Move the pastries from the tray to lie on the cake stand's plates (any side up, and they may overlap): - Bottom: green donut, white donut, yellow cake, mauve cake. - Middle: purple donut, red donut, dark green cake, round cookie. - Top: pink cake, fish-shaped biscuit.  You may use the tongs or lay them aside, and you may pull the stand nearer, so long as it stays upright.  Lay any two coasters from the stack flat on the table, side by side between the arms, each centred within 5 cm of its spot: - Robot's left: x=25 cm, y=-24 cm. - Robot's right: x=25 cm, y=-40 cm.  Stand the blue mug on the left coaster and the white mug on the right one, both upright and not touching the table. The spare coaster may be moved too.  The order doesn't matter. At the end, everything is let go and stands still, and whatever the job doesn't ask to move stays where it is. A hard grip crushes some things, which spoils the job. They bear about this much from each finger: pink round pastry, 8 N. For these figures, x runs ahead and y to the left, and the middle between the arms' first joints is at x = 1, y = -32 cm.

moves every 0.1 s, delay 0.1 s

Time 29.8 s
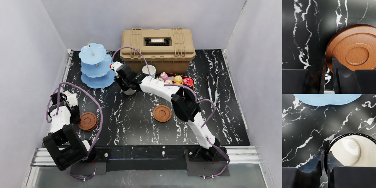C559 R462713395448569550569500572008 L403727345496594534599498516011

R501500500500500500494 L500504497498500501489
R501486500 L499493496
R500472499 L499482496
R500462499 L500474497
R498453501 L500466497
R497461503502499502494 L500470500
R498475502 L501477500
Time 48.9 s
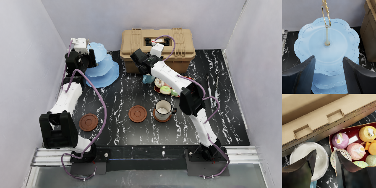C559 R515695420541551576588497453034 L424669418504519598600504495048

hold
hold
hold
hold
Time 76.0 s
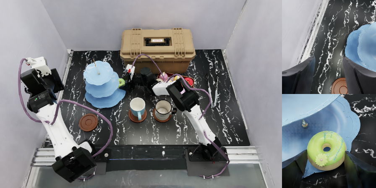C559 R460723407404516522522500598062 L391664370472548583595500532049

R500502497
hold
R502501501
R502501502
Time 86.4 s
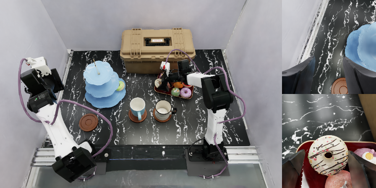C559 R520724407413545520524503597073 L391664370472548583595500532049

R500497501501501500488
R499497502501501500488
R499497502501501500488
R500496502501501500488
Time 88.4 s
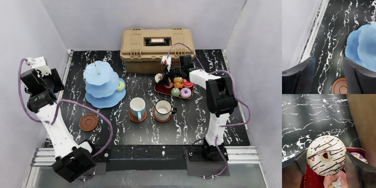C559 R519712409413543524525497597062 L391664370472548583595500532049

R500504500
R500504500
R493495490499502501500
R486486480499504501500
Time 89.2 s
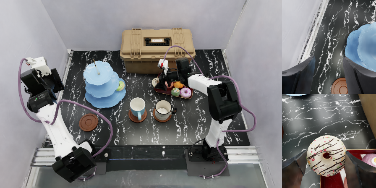C559 R513707397414544525529503596062 L391664370472548583595500532049

R466443460506516506500
R469452460504518505500
R473464465502517504500
R479473470502517504500
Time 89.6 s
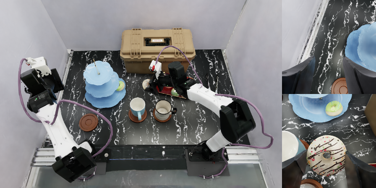C559 R499689381414538534536498593062 L391664370472548583595500532049

R484480475501517503500
R492489485501515502500
R490493482501514502500
R488496478502513503500
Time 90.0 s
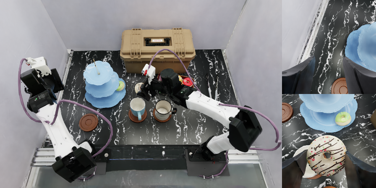C559 R491681371416535541544499590062 L391664370472548583595500532049

R483497471503513503500
R487495477503510504500
R487495481505511506500
R487497483506513507500
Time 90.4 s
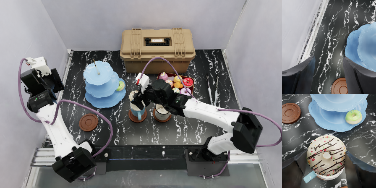C559 R485683360418536544547499588062 L391664370472548583595500532049

R483500477506513507500
R484497479506510507500
R484498482506511508500
R484503485505512508500
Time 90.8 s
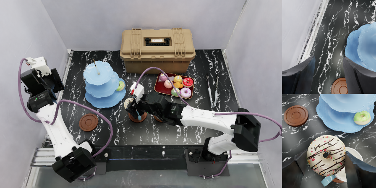C559 R479684350419533548551498586061 L391664370472548583595500532049

R481509480505513507500
R484509482504510506500
R484508482504511507500
R485505483505512508500
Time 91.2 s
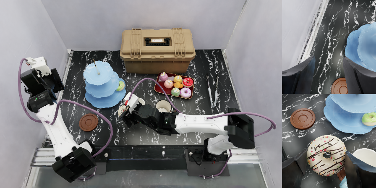C559 R472687341420530552554496584061 L391664370472548583595500532049

R481507478505513508500
R485505481504510507500
R481505487504513508500
R476501494505517511500
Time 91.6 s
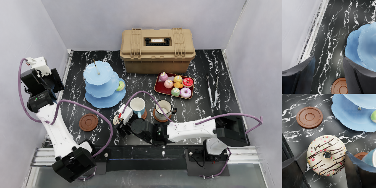C559 R466692332422528556557495582061 L391664370472548583595500532049

R468502493506519512500
R477499493505515511500
R481498508504517511500
R482496526504521512500
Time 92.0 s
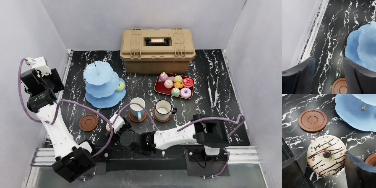C559 R457699327427523564564492576061 L391664370472548583595500532049

R475498536505524512500
R477507541505524510500
R483511544505524507500
R486508545505523507500
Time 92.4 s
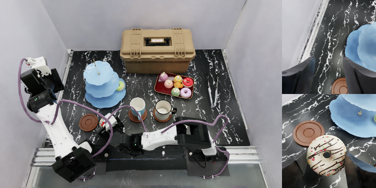C559 R447702335437517576576494565061 L391664370472548583595500532049

R491500535504519507500
R492501534504519506500
R491505534504519505500
R486509539505521505500
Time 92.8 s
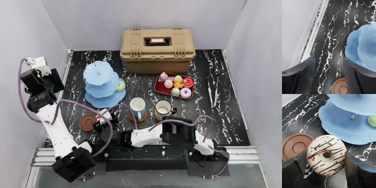C559 R442706344447513584584496554061 L391664370472548583595500532049

R493512533504518502500
R497514535504518500500
R497512535504517500500
R495507532504515500500
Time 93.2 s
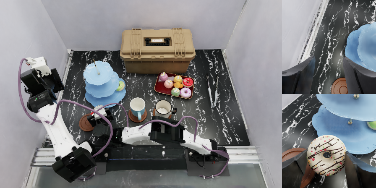C559 R434709354460508591592500540061 L391664370472548583595500532049

R498512534503512497500
R504515532502510495500
R504512529502508495500
R504513524501506495500
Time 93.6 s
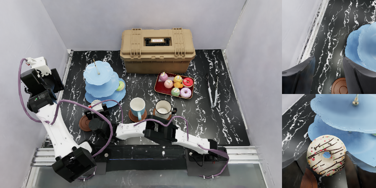C559 R430711363467505594594502533061 L391664370472548583595500532049

R504513518501504495500
R503514513501503495500
R502514510501502495500
R502514508501502496500
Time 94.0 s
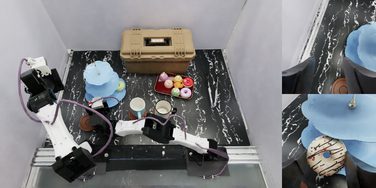C559 R430713370471504596596501529061 L391664370472548583595500532049

R503514507501502496500
R503513507501502496500
R502512507501501497500
R502510507501501497500
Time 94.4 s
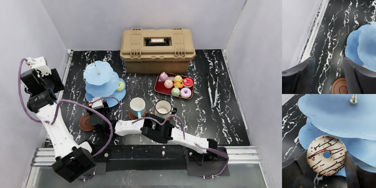C559 R429717371472505596596500528061 L391664370472548583595500532049

R503508505501501497500
R503505504501502497500
R504505503501502497500
R504505503501502497500
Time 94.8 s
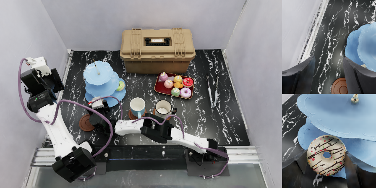C559 R429717372471505596596500529061 L391664370472548583595500532049

R504506503501502497500
R504506502501502497500
R504505502
R504503502
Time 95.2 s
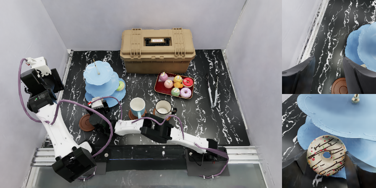C559 R429718372471505596596498529061 L391664370472548583595500532049

R504503502
R503503501
R502502499
R501501498
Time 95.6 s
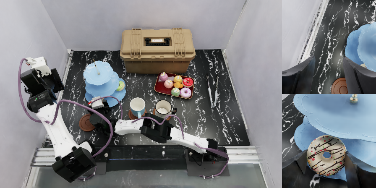C559 R430718373472504596596497528061 L391664370472548583595500532049

hold
R500500498
hold
hold
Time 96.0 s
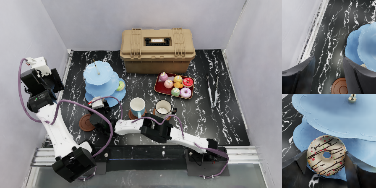C559 R430719373473504596596497527061 L391664370472548583595500532049

R500500499499499501515
R500500499499499501515
R500501500499499501512
R499498499
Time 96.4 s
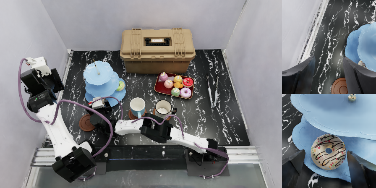C559 R431719373473505596596496527075 L391664370472548583595500532049

R498497499
R498497499
R498496500
R499488498
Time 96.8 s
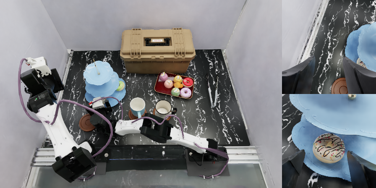C559 R431720373473505596596497527075 L391664370472548583595500532049

R499480496501499502500
R501475489501499501500
R503468483501500501500
R506460473
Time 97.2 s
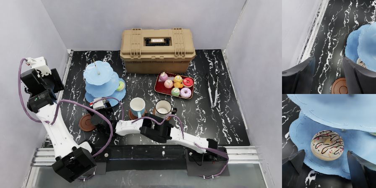C559 R432722373473506596596495527075 L391664370472548583595500532049

R507455463501500503500
R520450468499500503500
R531447479498500503500
R547443497496500503500
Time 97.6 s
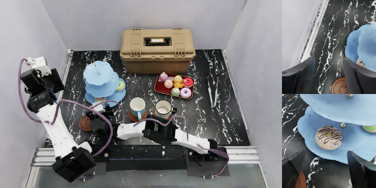C559 R435715363470508595595493530075 L391664370472548583595500532049

R554438510495500503500
R557438518494499503500
R557442520493498502500
R551457517493497500500
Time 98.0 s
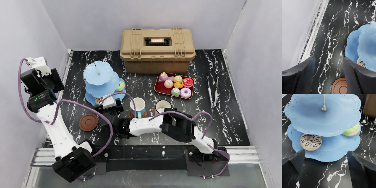C559 R452698364470512595595496531075 L391664370472548583595500532049

R545472513493495498500
R540483511493494497500
R527493507494495496500
R528497509494495496500
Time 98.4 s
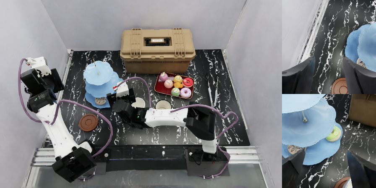C559 R467688370468518593595498532075 L391664370472548583595500532049

R530498511494495497500
R539500513493495497500
R532495513495497499500
R530495513496496500500
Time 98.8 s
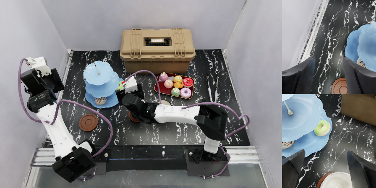C559 R477689374467525591594496535075 L391664370472548583595500532049

R528501512495495500500
R534509514494494498500
R527504512495495499500
R527501513496495499500
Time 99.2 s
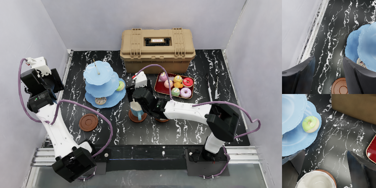C559 R488691379466531589593498536075 L391664370472548583595500532049

R527501512496494499500
R532505514496493498500
R527503512497494497500
R528503513497494497500
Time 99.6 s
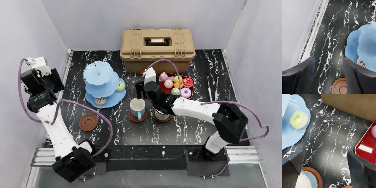C559 R499694384465537586593500538075 L391664370472548583595500532049

R527503511497492497500
R533507511497492496500
R528504510498493497500
R528503508499493497500
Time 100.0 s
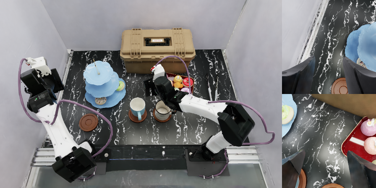C559 R508697387464542583592501540075 L391664370472548583595500532049

R527504506498492497500
R533507506498492497500
R528503507499493497500
R528504504500493497500
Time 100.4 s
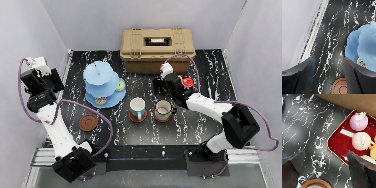C559 R521701391463547580591502541075 L391664370472548583595500532049

R528505501500492497500
R534508500499492497500
R527504502500493498500
R527504503500493498500
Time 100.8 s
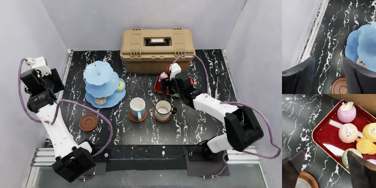C559 R532705392463551577591502542075 L391664370472548583595500532049

R527506501500491498500
R533509500500491497500
R528506501501493497500
R525504500501492497505
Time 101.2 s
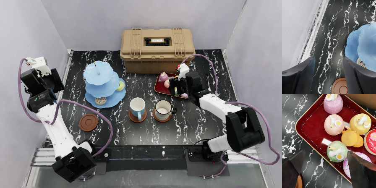C559 R541708393462554575590503544075 L391664370472548583595500532049

R521503500501491497505
R523504500501491498500
R523505501501493498500
R517505500501493498500
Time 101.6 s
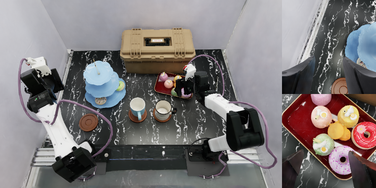C559 R552711393461556573589503545079 L391664370472548583595500532049

R507502499501492498500
R505503500501493498500
R505504500500494498500
R507504501500495498500
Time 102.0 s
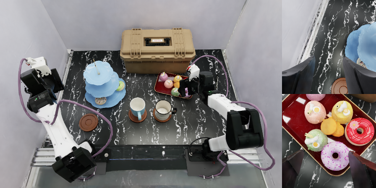C559 R556712393460556572588503547079 L391664370472548583595500532049

R508505501500495498500
R507505501500495498500
R507505501500495498500
R506505501500495498500
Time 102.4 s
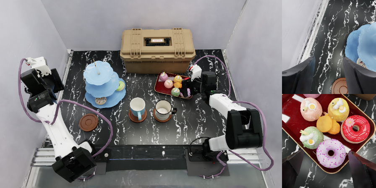C559 R559713393460557572588502548079 L391664370472548583595500532049

R503504502500495498500
R500504502500495499500
R498503502500495499500
R498501502501496499500
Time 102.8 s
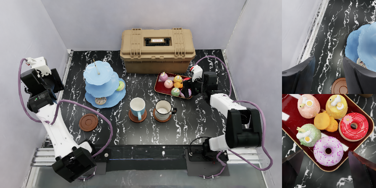C559 R561714393459558570587502549079 L391664370472548583595500532049

R499500503501496499500
R499500503501497499500
R500500503501497499500
R500498503
